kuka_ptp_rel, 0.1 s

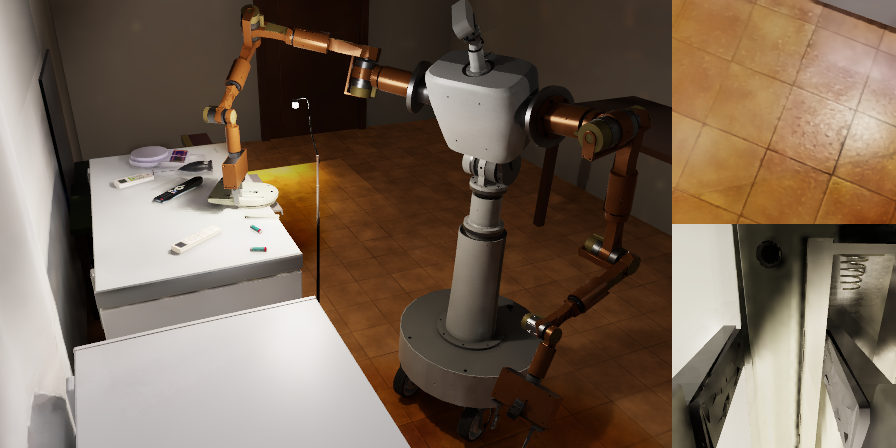R joints 38 23 -45 -89 104 55 78, 614 -581 36, 0 1 -100, -75 -66 -1, 26. L joints 73 98 -93 -81 9 44 -17, 527 458 -315, 49 -1 -87, 0 -100 1, 84. Base. Head -53 46. Camera 1602 940 850, -61 -65 -45, -73 69 0

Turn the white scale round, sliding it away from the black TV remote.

R: PTP_REL {A1 0.35, A2 -0.41, A3 -0.47, A4 -0.16, A5 0.02, A6 0.07, A7 5.17}
R: GRIP(11.7)
